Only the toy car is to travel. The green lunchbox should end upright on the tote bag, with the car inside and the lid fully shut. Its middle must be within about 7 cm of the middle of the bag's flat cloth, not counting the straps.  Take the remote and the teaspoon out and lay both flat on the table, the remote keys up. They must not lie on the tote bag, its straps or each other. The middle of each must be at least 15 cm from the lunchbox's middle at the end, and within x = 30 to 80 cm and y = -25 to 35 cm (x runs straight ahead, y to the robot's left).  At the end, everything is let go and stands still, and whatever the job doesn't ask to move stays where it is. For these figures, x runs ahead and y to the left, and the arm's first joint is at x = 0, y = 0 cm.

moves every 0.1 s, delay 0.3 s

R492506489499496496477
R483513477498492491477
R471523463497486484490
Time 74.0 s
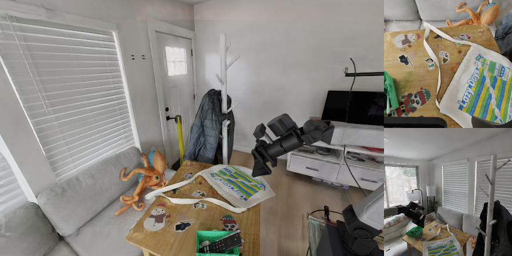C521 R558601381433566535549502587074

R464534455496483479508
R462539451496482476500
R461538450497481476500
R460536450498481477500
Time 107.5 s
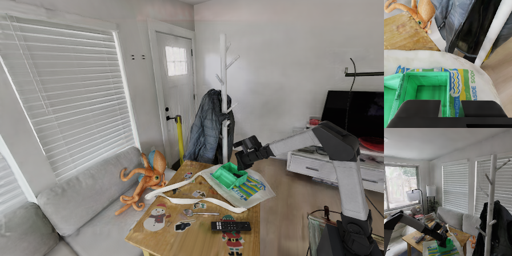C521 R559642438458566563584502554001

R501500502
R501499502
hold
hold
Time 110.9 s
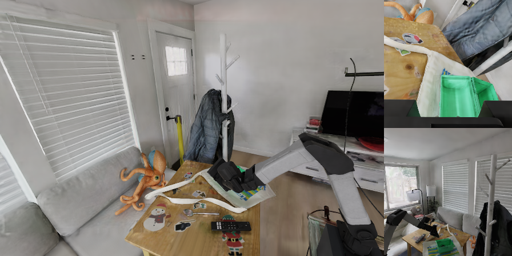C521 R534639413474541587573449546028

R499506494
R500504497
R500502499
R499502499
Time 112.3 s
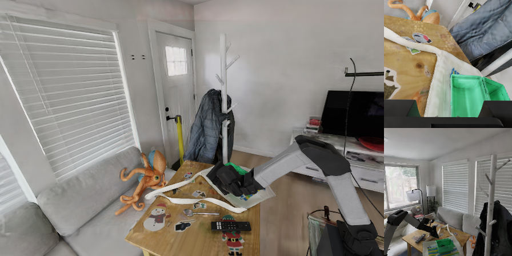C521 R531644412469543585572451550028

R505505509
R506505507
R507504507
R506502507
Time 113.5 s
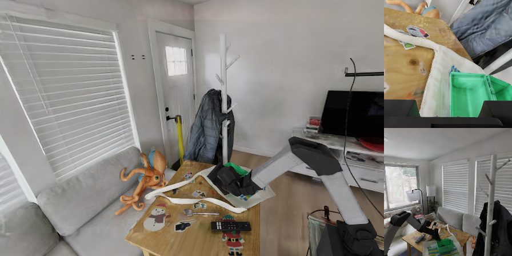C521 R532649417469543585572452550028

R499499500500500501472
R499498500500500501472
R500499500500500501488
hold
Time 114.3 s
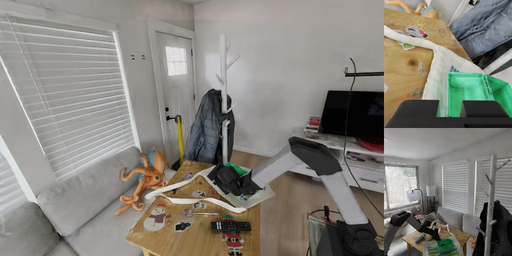C521 R532649417469543585572452550003

R491470494479501534497
R490465494477501539497
R492462495475501542497
R495461495474501542497
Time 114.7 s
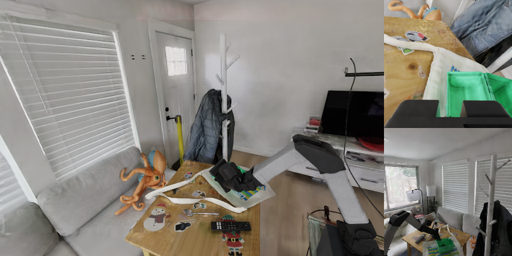C521 R532647417465547581578467553003

R497461495474501542497
R499461496473501542497
R502462497473500542497
R504462497473500542497
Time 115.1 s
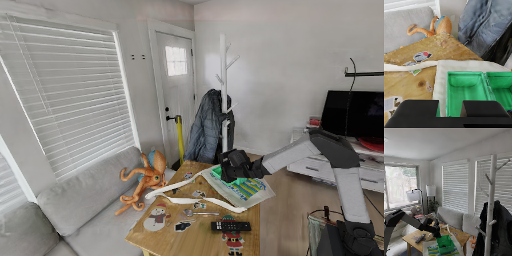C521 R531638418448548571584510554003

R508465498473500541497
R510466497472499540497
R512469498472498539497
R514472499472498539497
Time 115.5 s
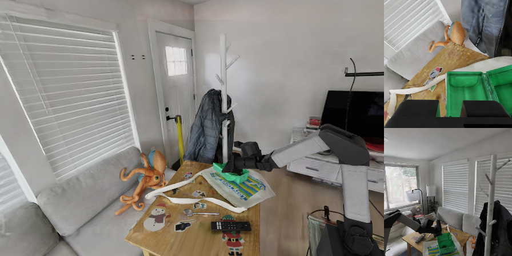C521 R533629422433539563572555543003

R516476500472498539497
R516481501471497539497
R517491502468496537497
R518497503467495537497
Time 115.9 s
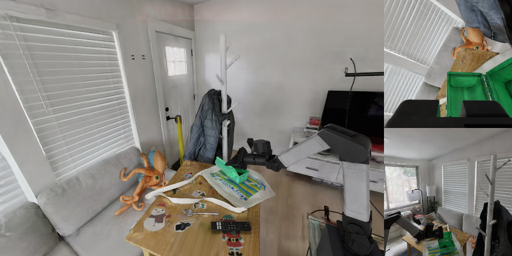C521 R538622425422524558547584528003

R518500504468496535497
R517502504469496532497
R514502504472496527497
R513501505476497524497
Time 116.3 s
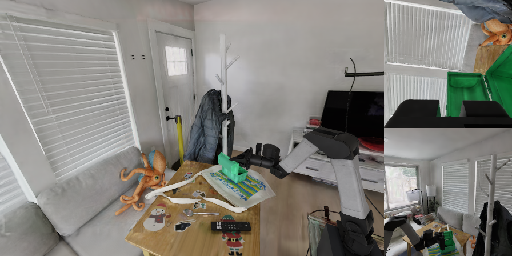C521 R545617429416499555503600506003

R508500503483498516497
R504499502488498509497
R502497501492499505497
R501496501495499504497
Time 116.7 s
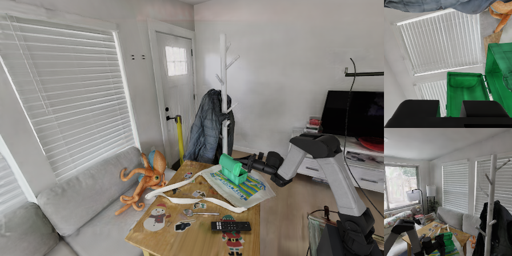C521 R550619431417488555476596485003

R501496501497499503497
R501497501498500502497
R501497500
R501497500
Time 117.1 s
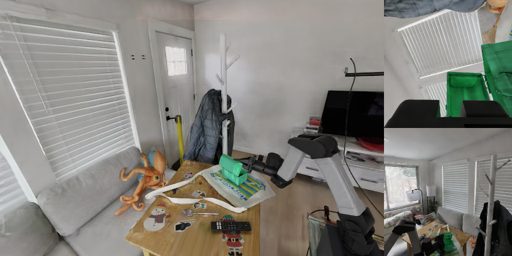C521 R550619431417488555472593478003

R501497500
R501498500
R500498500
R500498500
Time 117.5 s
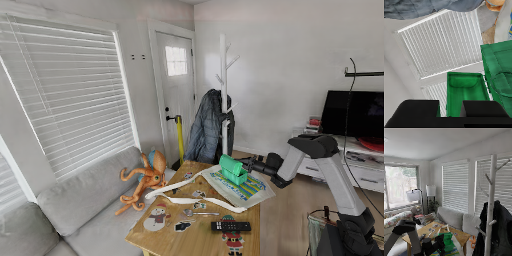C521 R550619431417488555471593476003

R500498500
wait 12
R500499500
R500500500
hold
R500501500
hold
hold
R500502500500500500535
R500503500500500500535
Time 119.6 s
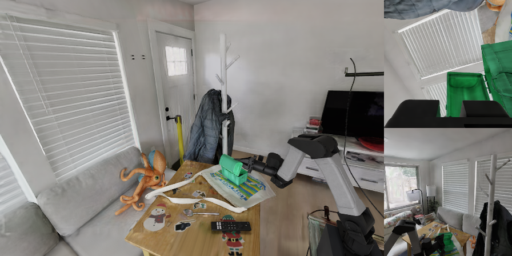C521 R550618431417488555470592476003

R501504501499500500528
R501506502498500499506
R505508504
R510509507
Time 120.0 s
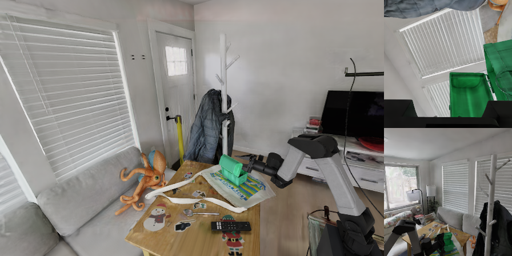C521 R550618431417486554470593477036

R515510511
R516511511
R515510510
R513510510498497500500
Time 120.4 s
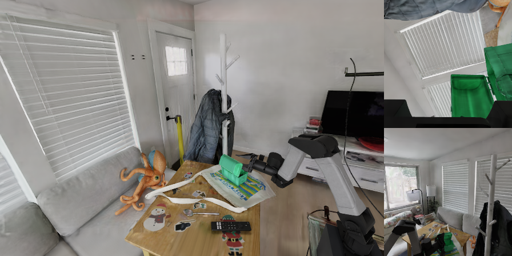C521 R553618432418486555470593478038

R510508508498497500500
R507505508498497500500
R503504505498498500500
R500503504
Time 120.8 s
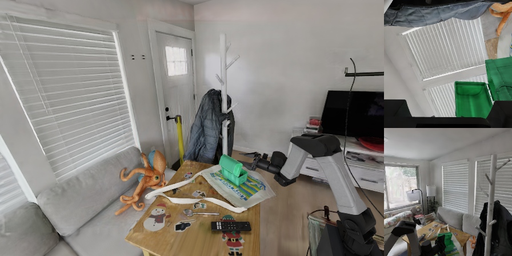C521 R558618436418486556470593478038

R498504504
R499504504
R499504504
R499504504
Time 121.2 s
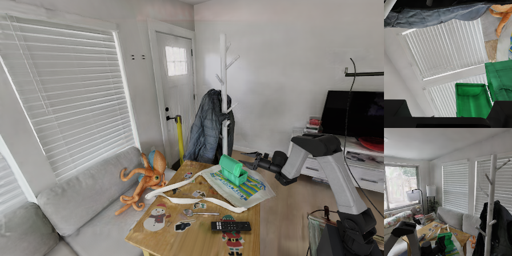C521 R560618436418486555470593478038

R499504504
R499505503
R500505502
R500503501
hold
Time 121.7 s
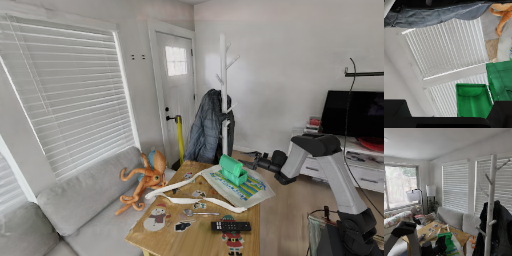C521 R560618437417487555470593477038

hold
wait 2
R499490500511499484469
R499480500521498467469
R494455491537495459484
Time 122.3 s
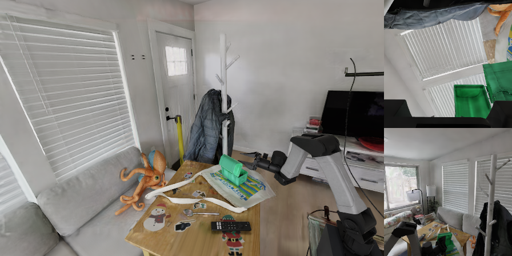C521 R560619437417487555470592476038

R485428485552489460505
R473438479553487460500
R464463474549488458500
R457488471544488456500
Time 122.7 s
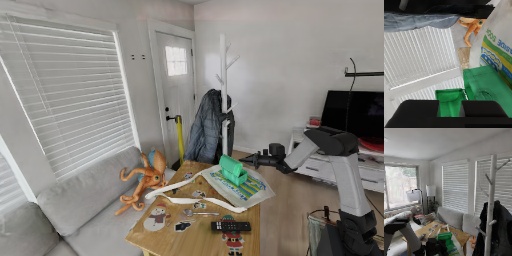C521 R559621438416517551503596474004

R458498475542490454500
R463502483541491455500
R467503489540492455500
R478510500536494458500
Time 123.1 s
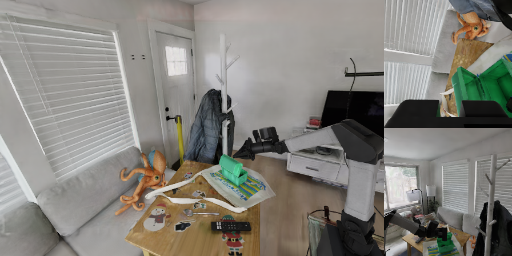C521 R546613426418538542546588511003

R487524508531496458500
R505529517524498463500
R517524523521499468500
R527508528516499477500
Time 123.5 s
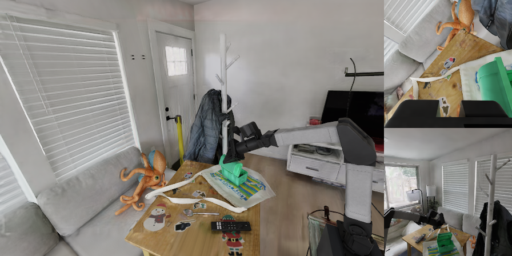C521 R533615417431557545573553544003

R532497530513499483500
R535492531511499489500
R539493531509500493500
R537498526507499495500
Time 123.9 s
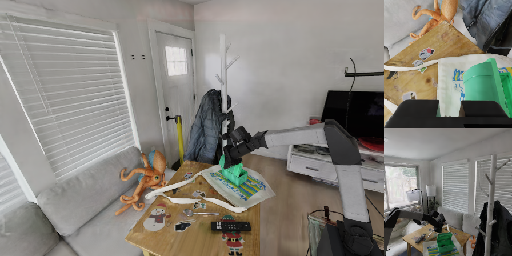C521 R537624421449569552583522552003

R535502519506498496500
R526508509504497497500
R517509501503496499500
R508504496503496500500
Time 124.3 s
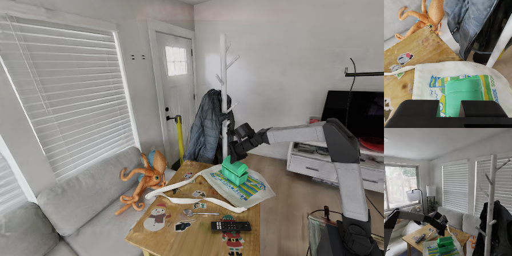C521 R548625432455569557585513550003

R506505493502497498500
R506505493501498497500
R507505494501499497500
R507504494501499497500
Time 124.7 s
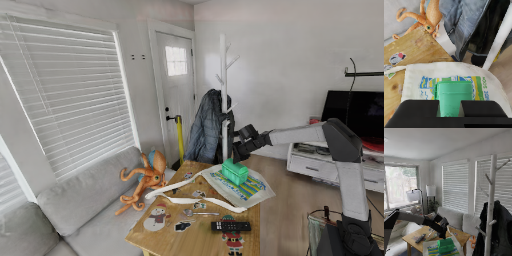C521 R551627434454567558584513552003

R507504494501499497500
R507504493501498497500
R507504494501499497500
R506504494500499497500
R504504495
R503504496
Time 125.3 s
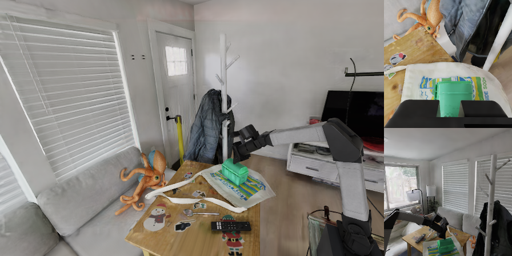C521 R551627434454566558584513553003

R502504497
R501504498
R501504498
R501503499
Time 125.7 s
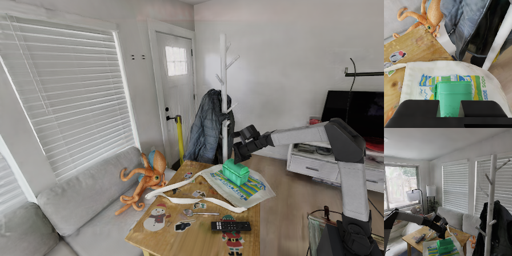C521 R553627433454567558584511554003

R502503499
R501503499
R501503499
R501503499
R501503500
R502490499502500501500
R502478499504500503500
R502467499506500505500
R498457502509500508500
R500453496509500508540
R504453489508500507540
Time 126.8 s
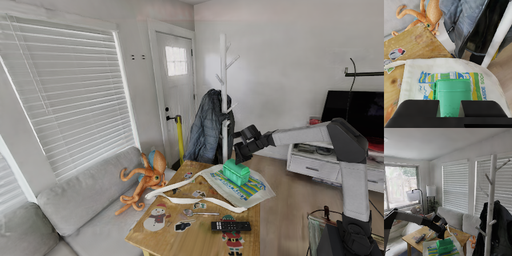C521 R554627432455568558584510553003

R510454479507500506540
R513455472506501505531
R512456470506500505517
R509456472506500506500
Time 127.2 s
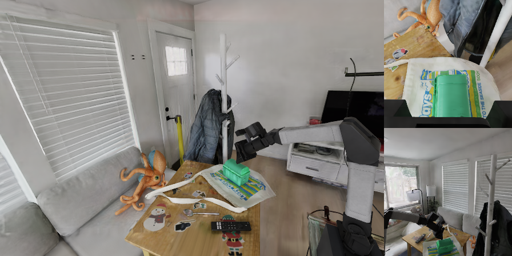C521 R558621428455567559584510553046

R504462481506501506500
R501468488505501506500
R496475496504501506500
R494479500504501507500
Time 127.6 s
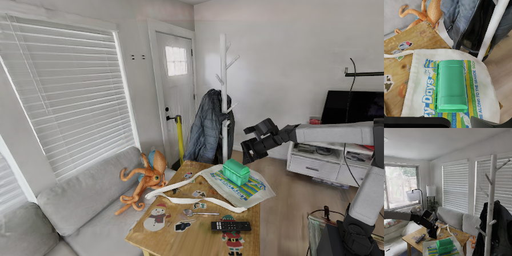C521 R565614416456567559584508554070

R492480503505501507500
R491479503505501507500
R490477504505501508500
R490476504505501508500
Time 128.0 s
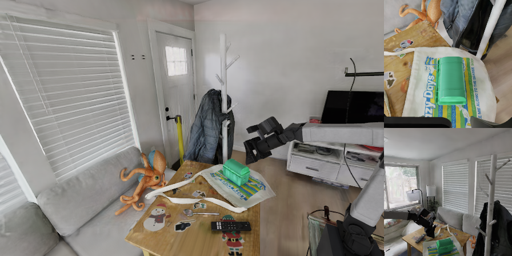C521 R567612413456568559584507554070

R492478503505500507500
R493482503504500505500
R495487503502500503500
R496492503
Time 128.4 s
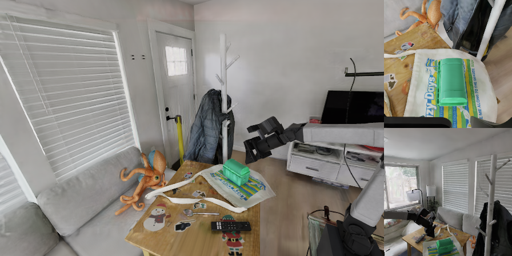C521 R566611414455566561584509553070

R497495502
hold
R500502500
hold
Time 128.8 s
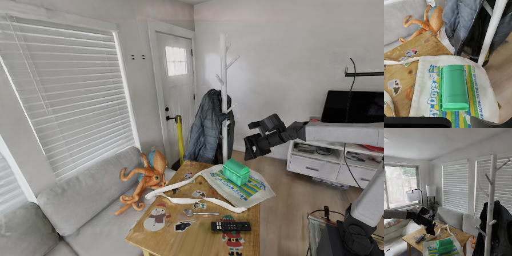C521 R565607414453562562584510553070

R500502500
R500502500
R500503500
R500503500
R500503500
R500503500
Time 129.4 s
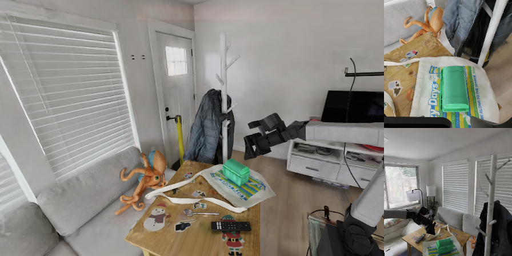C521 R565606414453562563584510553070

R500503500
R499502500
R500502500
hold
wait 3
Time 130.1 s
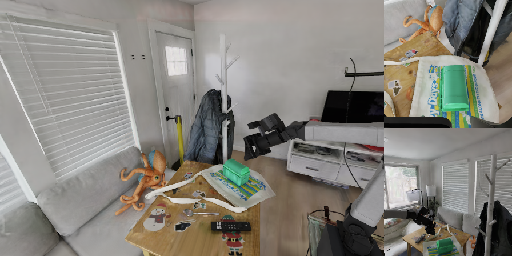C521 R565607414453563562584510553070

hold
hold
hold
hold
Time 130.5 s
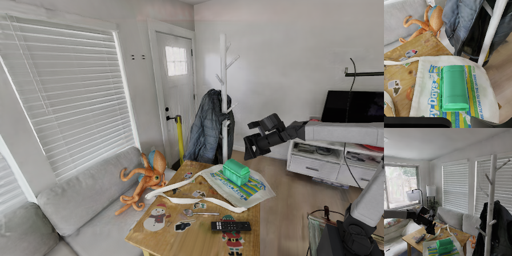C521 R565607414453563562584510553070

hold
hold
hold
hold
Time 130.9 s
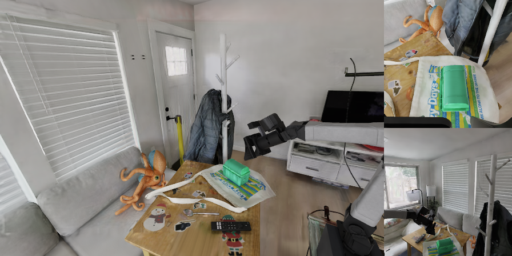C521 R565607414453563562584510553070

hold
hold
hold
hold
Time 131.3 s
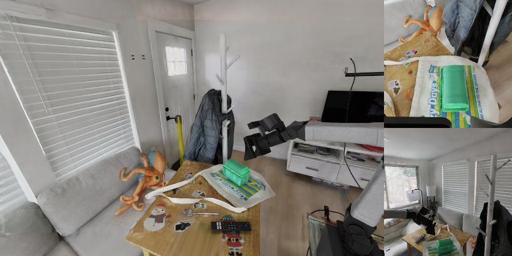C521 R565607414453563562584510553070

done
